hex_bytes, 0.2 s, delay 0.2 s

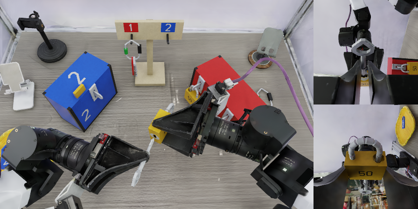R 19 435 183, -91 10 40, 8 100 -5, 54. L -22 435 121, 92 -8 -38, 7 100 -4, 10. Camera 720, 2 88 48, 100 -2 0

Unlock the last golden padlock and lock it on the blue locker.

7C87F680C7FF7CF7FBD9F8008008007FB809801FFF
